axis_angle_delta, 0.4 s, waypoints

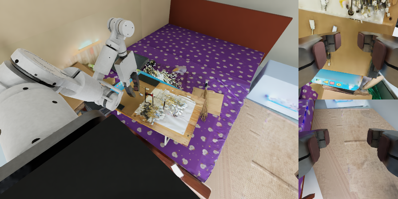R 717 -437 -8, 73 -3 -68, -4 -100 0, 101. L 457 593 70, 7 -16 -99, -94 -35 -1, 51. Base. Head 45 50. Camera 44 47 798, 46 45 -76, 70 -71 0

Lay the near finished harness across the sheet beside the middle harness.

right position: 0.0 0.0 0.0; rotation: 0.30 0.95 -0.01 0.1
left position: -4.0 -5.5 -0.5; rotation: 0.55 0.05 0.83 9.6; gripper: 5.7
base: 0.0 0.0 0.2
head: -0.1 0.1
